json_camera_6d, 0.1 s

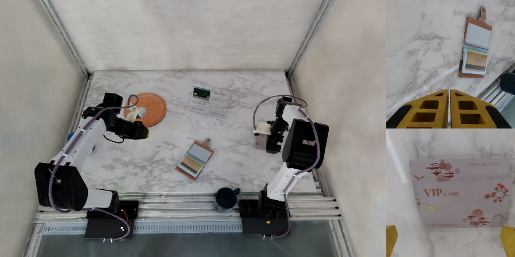R 356 60 1037, -3 53 85, 20 -83 53, 91. L -186 28 898, 62 28 74, 77 1 -64, 0. Camera 954, 1 -51 -86
{"right": {"position": [0.356, 0.060, 1.037], "rotation": [-0.980, -0.185, 0.076, 0.197, -0.828, 0.525], "gripper": 0.091}, "left": {"position": [-0.186, 0.028, 0.898], "rotation": [0.184, -0.961, 0.208, 0.765, 0.007, -0.644], "gripper": 0.000}}

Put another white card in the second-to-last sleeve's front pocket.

{"right": {"position": [0.369, 0.053, 1.052], "rotation": [-0.990, -0.122, 0.064, 0.137, -0.852, 0.505], "gripper": 0.092}, "left": {"position": [-0.186, 0.028, 0.898], "rotation": [0.184, -0.961, 0.207, 0.764, 0.007, -0.645], "gripper": 0.000}}
